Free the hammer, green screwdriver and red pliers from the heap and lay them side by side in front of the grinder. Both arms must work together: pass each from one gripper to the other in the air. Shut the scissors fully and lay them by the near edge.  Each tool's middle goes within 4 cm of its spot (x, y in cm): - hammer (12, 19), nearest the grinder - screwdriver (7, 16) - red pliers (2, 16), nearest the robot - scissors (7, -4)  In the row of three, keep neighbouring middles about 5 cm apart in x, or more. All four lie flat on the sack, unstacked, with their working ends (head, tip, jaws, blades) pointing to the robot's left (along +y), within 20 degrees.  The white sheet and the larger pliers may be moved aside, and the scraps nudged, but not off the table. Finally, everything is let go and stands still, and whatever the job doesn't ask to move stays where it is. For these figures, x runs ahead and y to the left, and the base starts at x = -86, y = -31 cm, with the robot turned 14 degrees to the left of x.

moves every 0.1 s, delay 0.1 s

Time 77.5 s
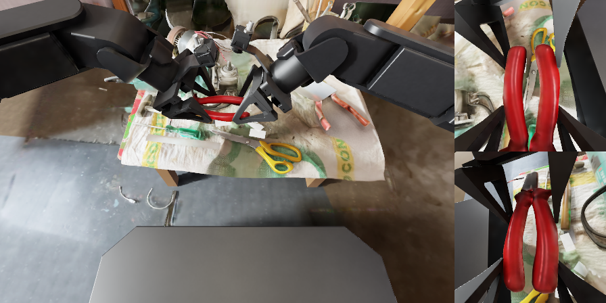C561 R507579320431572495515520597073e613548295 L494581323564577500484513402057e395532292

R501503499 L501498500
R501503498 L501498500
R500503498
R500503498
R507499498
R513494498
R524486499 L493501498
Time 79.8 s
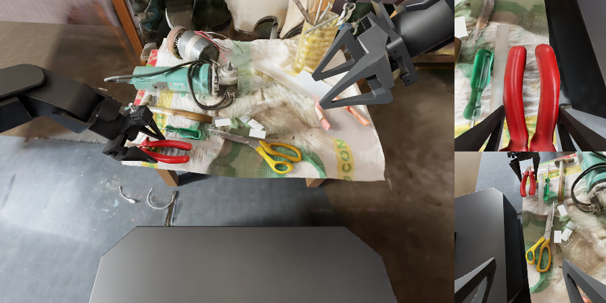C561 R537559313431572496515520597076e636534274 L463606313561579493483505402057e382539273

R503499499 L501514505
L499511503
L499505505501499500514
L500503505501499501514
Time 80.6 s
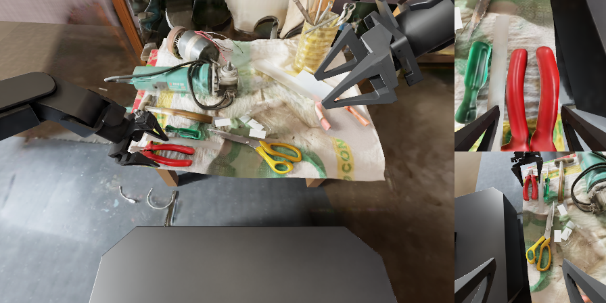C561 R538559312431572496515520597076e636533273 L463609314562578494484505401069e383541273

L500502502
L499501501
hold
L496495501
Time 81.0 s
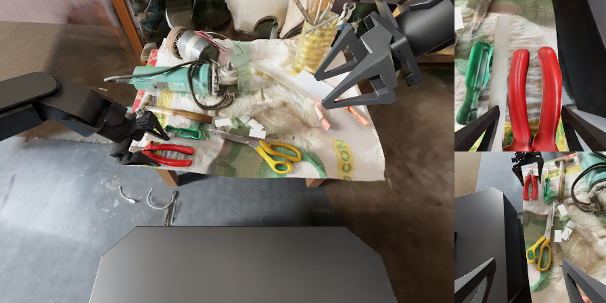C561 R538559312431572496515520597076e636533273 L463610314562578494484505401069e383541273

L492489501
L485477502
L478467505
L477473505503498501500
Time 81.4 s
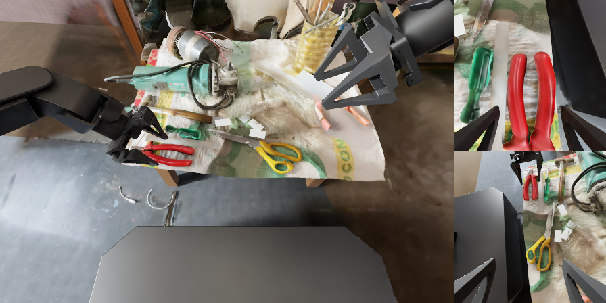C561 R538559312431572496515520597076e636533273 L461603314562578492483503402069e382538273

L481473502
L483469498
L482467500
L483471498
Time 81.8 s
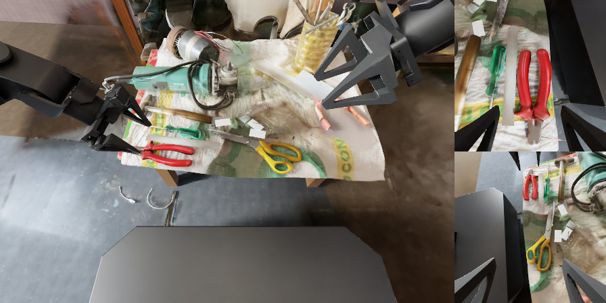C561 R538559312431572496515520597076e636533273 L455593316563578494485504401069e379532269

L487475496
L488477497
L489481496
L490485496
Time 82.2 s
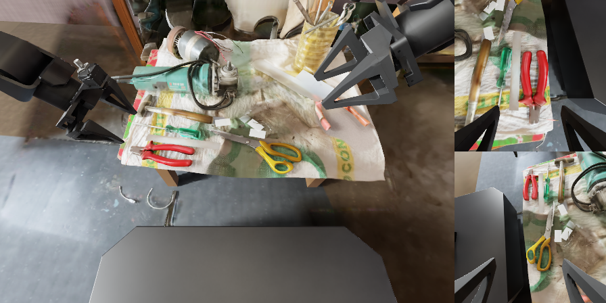C561 R538559312431572496515520597076e636533273 L451585316563578494485505401069e377527266

L493489496
L493491497
L494491496
L492490497
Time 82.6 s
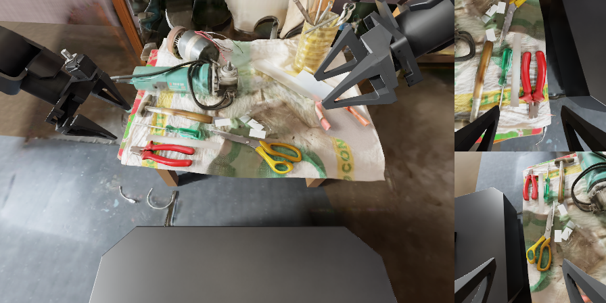C561 R538559312431572496515520597076e636533273 L450582316563578494484505401069e376525265

L492490497
L492490497
L493492497
L493495498
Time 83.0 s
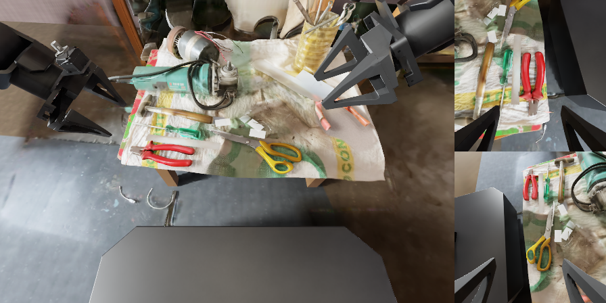C561 R538559312431572496515520597076e636533273 L449579316563578494484505401069e376524265

L494497497
L495497497
L496497497
L495497498
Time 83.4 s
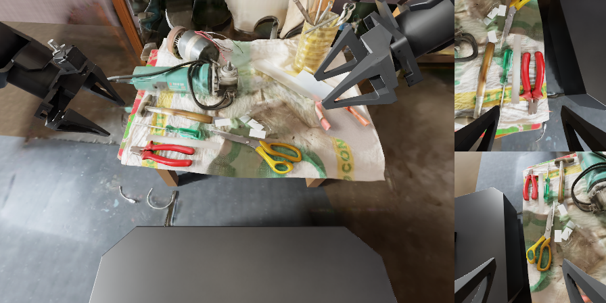C561 R538559312431572496515520597076e636533273 L449579316562578494484505401069e376523264

L497498498
L499499498
L500499498
hold
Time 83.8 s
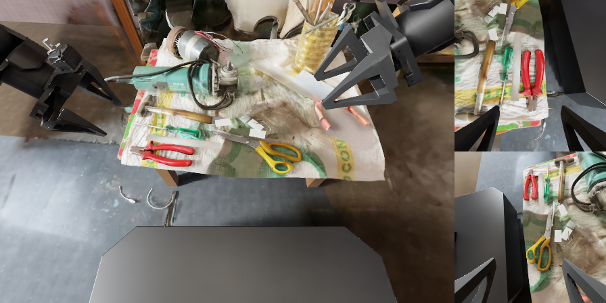C561 R538559312431572496515520597076e636533273 L448579315562578495485505401069e375523263

hold
hold
hold
hold
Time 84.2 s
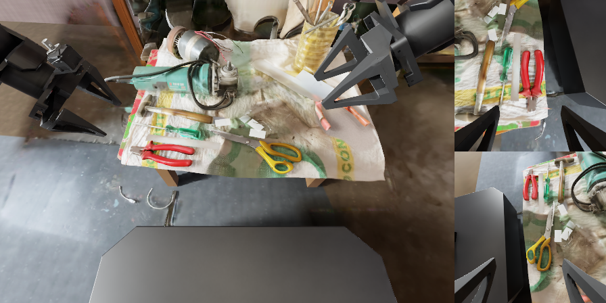C561 R538559312431572496515520597076e636533273 L448579315562578494485505401069e375523263

hold
hold
hold
hold
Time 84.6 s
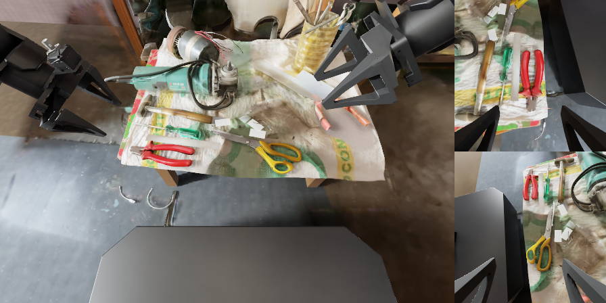C561 R538559312431572496515520597076e636533273 L448579315562578494485505401069e375523263

hold
hold
hold
hold
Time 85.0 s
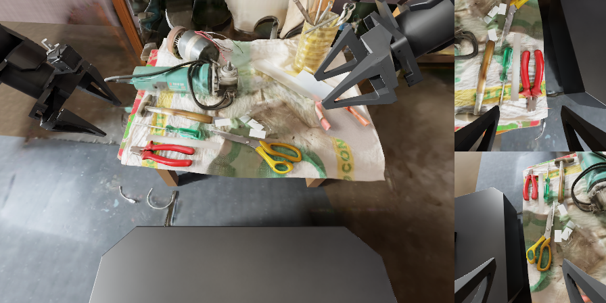C561 R538559312431572496515520597076e636533273 L448579315562578494485505401069e375523263

done
